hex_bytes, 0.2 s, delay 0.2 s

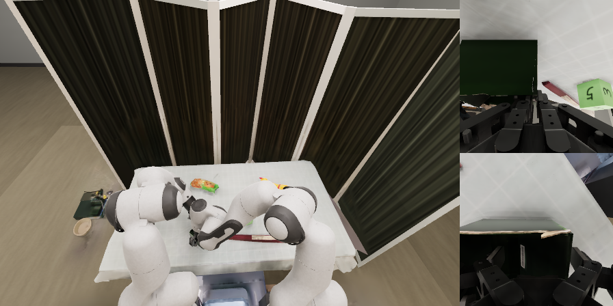R -130 1101 408, -5 100 -6, -61 -8 -79, 85. L -117 1061 497, 64 61 -47, 59 0 81, 6. Camera 1150, 2 72 70, 100 -3 0

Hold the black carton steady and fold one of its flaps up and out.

7FE80280C7EF7FC80B00580981D80981380080DFFF
